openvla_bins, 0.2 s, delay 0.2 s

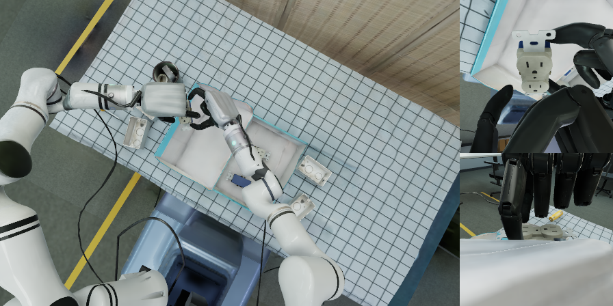R -107 -117 721, -94 8 33, -9 -100 -1, 66, tips -23 84 129, -37 137 142, -31 78 85, -43 79 67, -60 77 59. L -127 -97 699, 25 47 85, 97 -10 -23, 57, tips 13 86 129, 30 132 147, 30 81 88, 41 81 70, 55 84 57. Camera 905, 0 -6 -100

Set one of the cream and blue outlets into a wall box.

128 128 128 128 128 128 51 128 128 128 128 128 128 128 128 128 128 128 128 128 128 128 128 128 129 127 128 128 30 126 133 121 129 118 126 128 128 128 128 128 128 128 128 128
